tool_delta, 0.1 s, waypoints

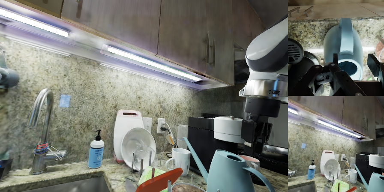R 349 89 382, -9 99 15, -89 -1 -46, 54. Camera 292, -1 -14 99, 100 -9 0

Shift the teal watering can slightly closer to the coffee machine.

R498497501501500500501
